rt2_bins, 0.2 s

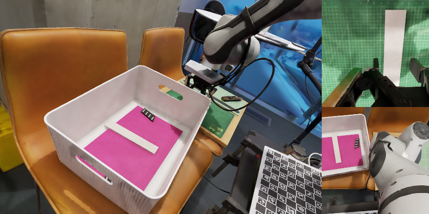R 612 -203 54, 0 2 -100, 100 1 0, 54. Camera 455 442 440, 33 -73 -60, -77 -57 27

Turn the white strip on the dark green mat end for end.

0 128 129 122 128 128 128 93
